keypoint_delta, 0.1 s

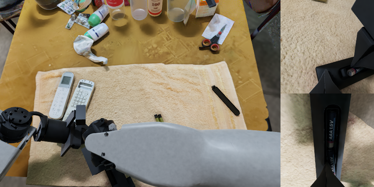R -113 554 30, -16 99 -6, -86 -16 -48, 0. L -148 558 79, 78 63 -6, 18 -32 -93, 0. Camera 584, -4 93 36, 100 5 0

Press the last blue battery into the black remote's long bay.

R497491500501499494501499494 L500508497496505500495505500
